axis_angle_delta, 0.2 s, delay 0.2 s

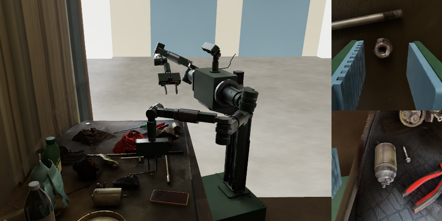R 229 -169 230, 15 80 -59, 98 -18 0, 66. L 557 426 40, -1 0 -100, -97 25 1, 28. Camera 947 1676 818, -32 -88 -34, -94 34 0

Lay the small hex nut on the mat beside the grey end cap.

right position: 0.0 0.0 0.0; rotation: -0.59 -0.14 0.80 0.1
left position: 0.2 0.2 -1.4; rotation: 0.02 0.01 1.00 5.8; gripper: 2.8
